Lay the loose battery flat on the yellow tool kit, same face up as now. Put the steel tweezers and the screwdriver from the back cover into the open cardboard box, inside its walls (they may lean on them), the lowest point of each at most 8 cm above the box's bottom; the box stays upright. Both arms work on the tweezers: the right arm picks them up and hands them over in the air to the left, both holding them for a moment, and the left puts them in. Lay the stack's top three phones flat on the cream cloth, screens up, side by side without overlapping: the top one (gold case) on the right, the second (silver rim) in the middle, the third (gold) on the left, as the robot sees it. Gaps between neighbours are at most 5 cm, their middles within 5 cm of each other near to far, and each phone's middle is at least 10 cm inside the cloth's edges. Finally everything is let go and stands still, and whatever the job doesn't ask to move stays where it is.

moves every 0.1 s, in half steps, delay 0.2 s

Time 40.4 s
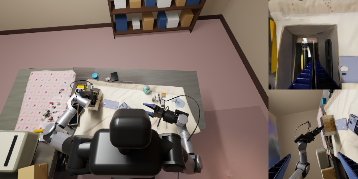C565 R516753331413512547504598483103e583736237 L411796372509587549598500482015e382719280

hold
hold
L498488501
L500476500
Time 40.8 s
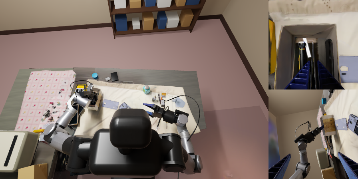C565 R516753331413512547504598483103e583736237 L411796372510587549598500481018e382720280

L501454502
L501446502
L499456503
L502466499
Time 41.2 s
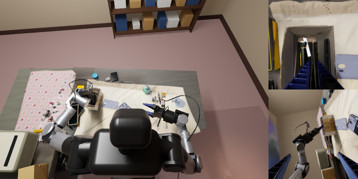C565 R516753331413512547504598483103e583736237 L411791371509587549598500482018e381717280

L501470497
L499472498
L498478496
L500482496
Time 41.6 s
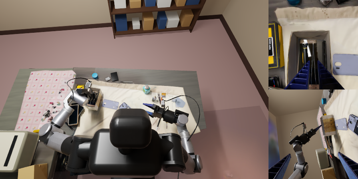C565 R516753331413512547504598483103e583736237 L411784371509587549598500481018e379714280

L499488498
L500488500
L499488498
L499486498
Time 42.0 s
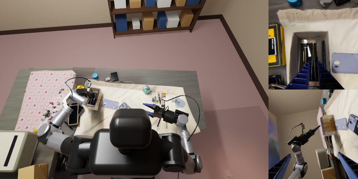C565 R516753331413512547504598483103e583736237 L411781370509587549598500481018e378712279

L499486498
L499488498
L500494500
hold
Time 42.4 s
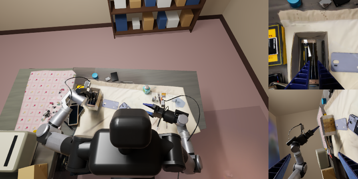C565 R516753331413512547504598483103e583736237 L411779370509587549598500481018e377711279

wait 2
L487498490500496500509
L476500480500494500509
L459498470503492501522
L451496462503490501518
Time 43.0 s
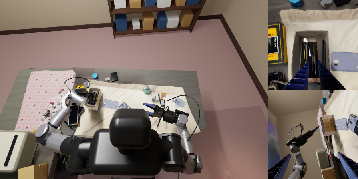C565 R516753331413512547504598483103e583736237 L409778369509587549599500483024e376710277

L447498457501490502526
L448498459502490499518
L447500457502490499526
L446500455501490502518
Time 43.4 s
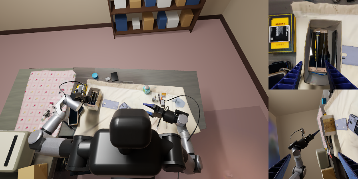C565 R516753331413512547504598483103e583736237 L399778361505586551600500490055e371706268

L447504457500490500527
L448504459502490499518
L447508457503488501514
L447510457501488502506
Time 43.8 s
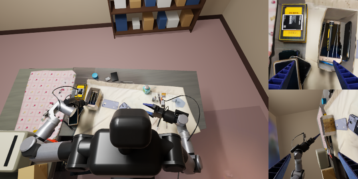C565 R516753331413512547504598483103e583736237 L388779352501586552600500498089e368700258

L450514458500490500500
L454516463502490499500e505502456
L468512475500494500500e506508469
L474510480500496500500
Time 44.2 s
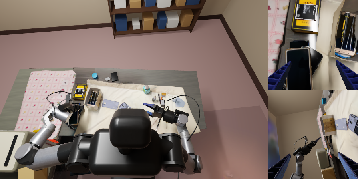C565 R516753331413512547504598483103e583736237 L378781344497585552600500506099e368697249

L474510485503494501500
L475514482
L481510486
L485508489500496500500
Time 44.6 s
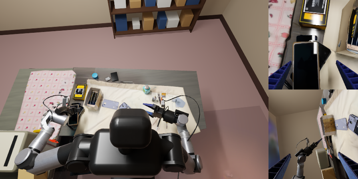C565 R516753331413512547504598483103e583736237 L373784340495585553600500509099e369698244

L487508490
L491506493
L491504495
L491504495
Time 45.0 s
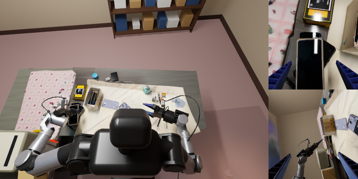C565 R516753331413512547504598483103e583736237 L370785337494585552599500511099e369698242

L491504495
L491506495
L495504498
hold
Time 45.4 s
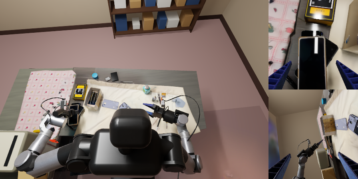C565 R516753331413512547504598483103e583736237 L369786336494585552599500511099e369698242

hold
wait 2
L497512499
L496526500
L496536502
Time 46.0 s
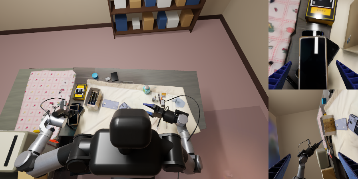C565 R516753331413512547504598483103e583736237 L368787336494585553599500511099e370699242

L497542503
L499536503
L501528502
L502516504
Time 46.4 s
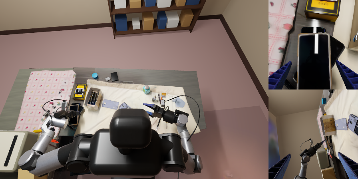C565 R516753331413512547504598483103e583736237 L367795336494585552599500511099e371703242

L501512502
L499504503502500499468
L499500503500500500468
L499500503500500500481
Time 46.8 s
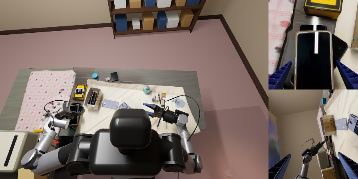C565 R516753331413512547504598483103e583736237 L368798336494585553599500511093e372706243

L500500500500500500486
L498498501500500500486
L499498503500500500486
L499488503
L500478500
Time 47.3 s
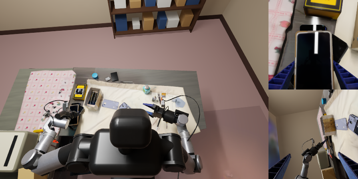C565 R516753331413512547504598483103e583736237 L368798336494585553599500512082e371706243

L499460503
L499452503
L500458504
L501470502
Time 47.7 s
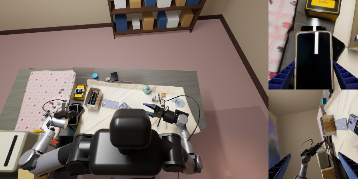C565 R516753331413512547504598483103e583736237 L367794336494585552599500512082e371703242

L501484502
L500492504
L501496502
L501496502
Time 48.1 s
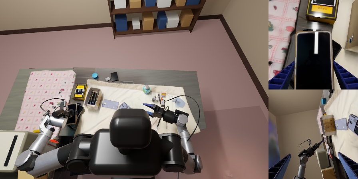C565 R516753331413512547504598483103e583736237 L367789336494585552599500512082e370699242

L501496502
L499496503
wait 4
L510500487
L520502474
L539506464
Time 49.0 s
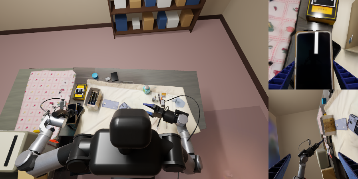C565 R516753331413512547504598483103e583736237 L368788336494585553599500512082e370699241

L551504461500502500490
L561504464
L563504469500504500490
L567504474
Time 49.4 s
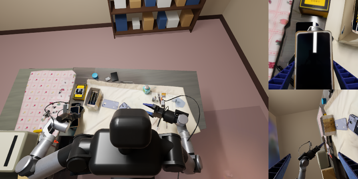C565 R516753331413512547504598483103e583736237 L375789329494585553599501511082e372701235

L567506474
L570506477
L571506479501504497490
L574504484
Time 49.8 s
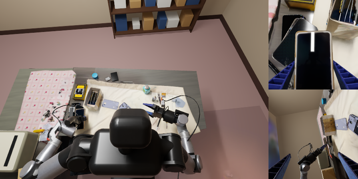C565 R516753331413512547504598483103e583736237 L387790323494585553600501510082e376706229

L571504483
L574504486
L573504489499504498490
L574506490
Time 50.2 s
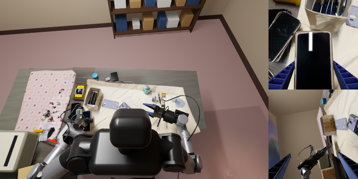C565 R516753331413512547504598483103e583736237 L401791319495585553600501508082e381713226

L572506491
L575506492501502497490
L576506494
L576506496501504497490
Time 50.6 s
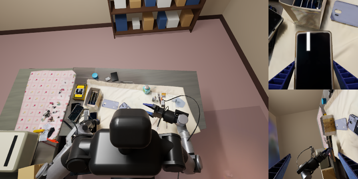C565 R516753331413512547504598483103e583736237 L414792317495585553600502507082e387721226

L576508496
L575508497e555548503
L577508498499504498490e558546504
L574510501
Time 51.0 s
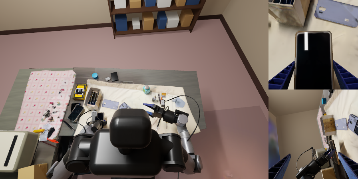C565 R516753331413512547504598483103e583736237 L428794316496585553600501505082e396731227

L573514504
L572516506501504497490
L572516506
L568518512
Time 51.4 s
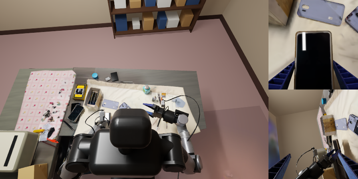C565 R516753331413512547504598483103e583736237 L442796316497585553600501504082e407739229

L569522519
L555530522
L544534523
L523534514
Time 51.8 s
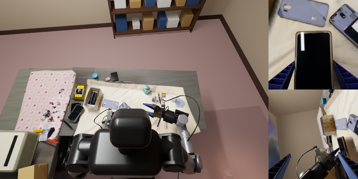C565 R516753331413512547504598483103e583736237 L455800319498585553600500503082e416745233

L511532506e485502521
L504526500e478500520
L504516500
L506506500500504500514
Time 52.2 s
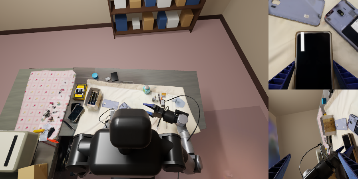C565 R516753331413512547504598483103e583736237 L459807322498585553600500504082e418746237

L504502500500502500513
L505500502500502500510
L504500500
L504500500
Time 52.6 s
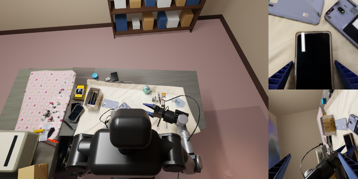C565 R516753331413512547504598483103e583736237 L459809322498585553600501502093e416746239

L504500498
L504488498
L502476499
L498458501
L492446501
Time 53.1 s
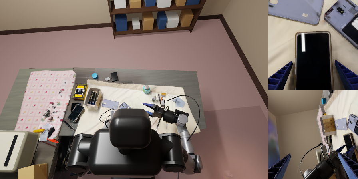C565 R516753331413512547504598483103e583736237 L459807322498585553600501502094e416746239

L488454503e481498512
L488468503e481496512
L494484502
L499494503
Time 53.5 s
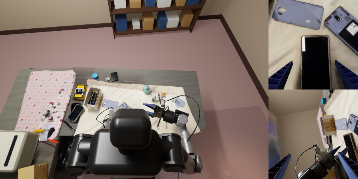C565 R516753331413512547504598483103e583736237 L457799321499585553600501502094e415746240

hold
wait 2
L482498503
L466496506
L446494510
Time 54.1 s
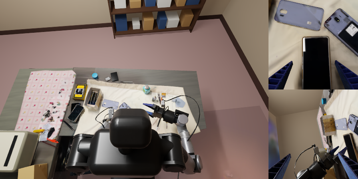C565 R516753331413512547504598483103e583736237 L457797322499585553600500502094e413746241

L436494512
L429494513
L429492513
L429492513
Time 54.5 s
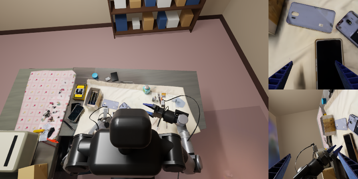C565 R516753331413512547504598483103e583736237 L446796323499585553600500501094e405742240

L429492513
L429494511
L427494513
L427496511498504501500e459460491
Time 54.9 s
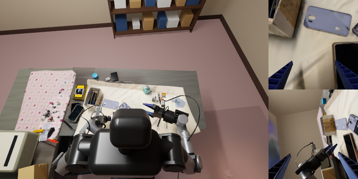C565 R516753331413512547504598483103e583736237 L432795326499585553600500501094e395735238

L427494511496510502500e453452496
L425494512496514502496
L425494512497518503500
L424496510495518504500
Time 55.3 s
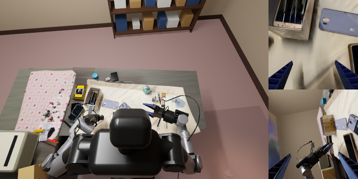C565 R516753331413512547504598483103e583736237 L418794328503586551600500495093e385726238

L424496510494518502500
L423496513494518502500
L422496511495516504500
L424494510495516504500
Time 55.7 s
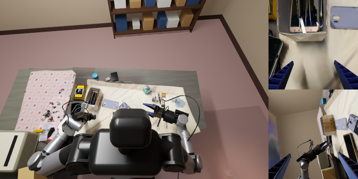C565 R516753331413512547504598483103e583736237 L404792331510588547598500480091e375712241

L424496510494518502500
L423496513494518502500
L427496513497514503500
L453498507499508503500
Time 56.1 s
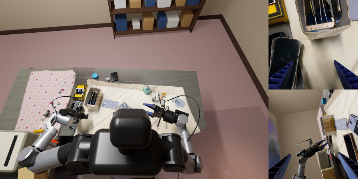C565 R516753331413512547504598483103e583736237 L390791333516589542594500466091e369700247

L463498505498506501500
L464496507498508501500
L462498507497508503500
L470498506496506502500
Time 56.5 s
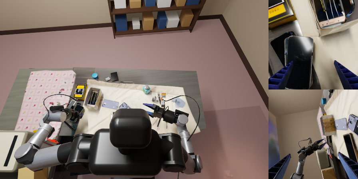C565 R516753331413512547504598483103e583736237 L381790334518590539591500458091e368696250

L477500503
L481500501498502501500
L485500500500504500500
L487502501
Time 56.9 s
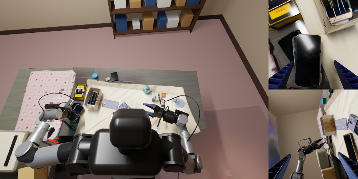C565 R516753331413512547504598483103e583736237 L376790335519591537589500454091e367696252

L487502501498502501500
L490500502
L489500500498502501500
L491502499
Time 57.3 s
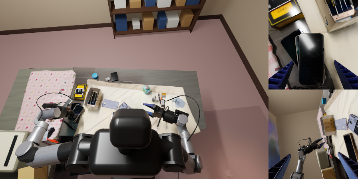C565 R516753331413512547504598483103e583736237 L373790336520591536587500452091e368697253

L496502500
hold
hold
hold
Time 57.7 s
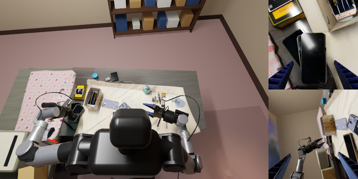C565 R516753331413512547504598483103e583736237 L372790336520591535587500451091e368697254

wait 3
L499514498
L497526499500502500500
L497536499
L498540501
L501536502
L499528503
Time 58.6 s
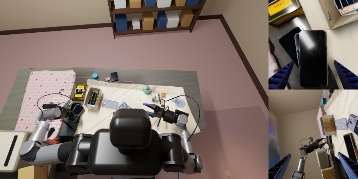C565 R516753331413512547504598483103e583736237 L372795335520592535587500450091e369701255

L499518503
L499512503
L499506503502500499467
L499502503502500499467
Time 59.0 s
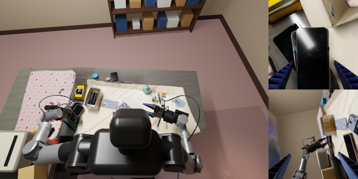C565 R516753331413512547504598483103e583736237 L372801335520592535587500450091e370705255

L501500502500500500480
L501500502500500500487
L501500502500500500487
L501500502500500500487
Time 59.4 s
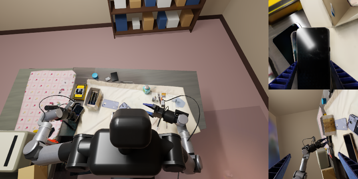C565 R516753331413512547504598483103e583736237 L372801335520591535587500450071e370706255

L500488500
L500478500
L499462503
L499452503
L499458503
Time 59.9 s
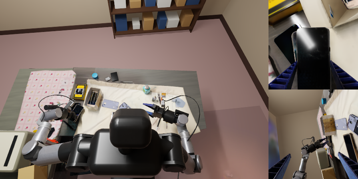C565 R516753331413512547504598483103e583736237 L372798335520591535587500450071e369704255

L498470501
L500486500
L499494503
hold
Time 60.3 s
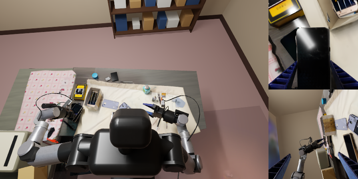C565 R516753331413512547504598483103e583736237 L372792335520591535587500450071e368699254

hold
L505498487500496500490
L511500474500492500490
L527504462501490502490
L542504461501488502490
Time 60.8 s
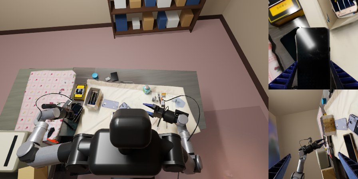C565 R516753331413512547504598483103e583736237 L372792334520591535588500452071e368698252

L558504462500488500490
L559504471502486499490
L566504476501488497490
L568506480501488497490
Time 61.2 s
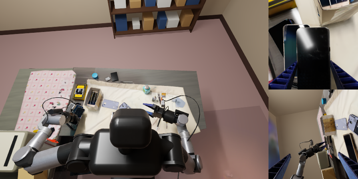C565 R516753331413512547504598483103e583736237 L380793326515592537593501462071e368695245

L567506485500486500490
L569506484499486498490
L571504489501488497490
L571506489502486499490
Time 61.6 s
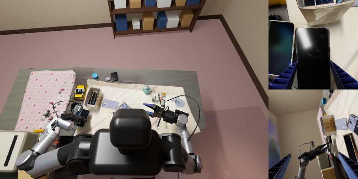C565 R516753331413512547504598483103e583736237 L393794322510592539596501473071e370700241

L572506491502486499490
L573506493501486497490
L569508495499486498490
L569508495499486498490
